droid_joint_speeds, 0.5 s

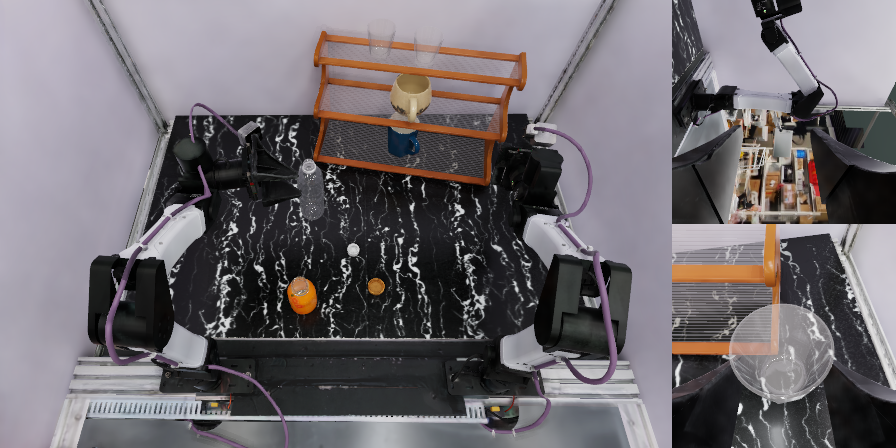R joints -10 86 48 20 0 0, 446 -381 186, 94 -16 -30, -17 -99 0, 62. L joints -4 87 54 31 77 -90, 308 111 314, 16 -99 -1, 2 0 100, 57. Camera -168 9 967, 50 2 -86, 1 -100 -2

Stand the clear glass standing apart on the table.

[-0.10, 0.57, -0.59, 1.12, 0.00, -0.01, 0.67, 0.00, 0.00, 0.00, 0.00, 0.00, 0.00, 0.39]
